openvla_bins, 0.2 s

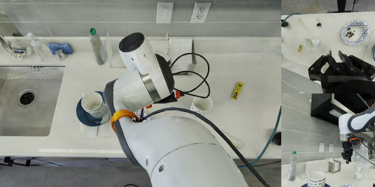R 79 14 744, 30 42 86, -95 20 24, 32. Camera 852, -1 -45 -89

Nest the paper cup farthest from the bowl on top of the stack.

170 128 131 127 126 129 96
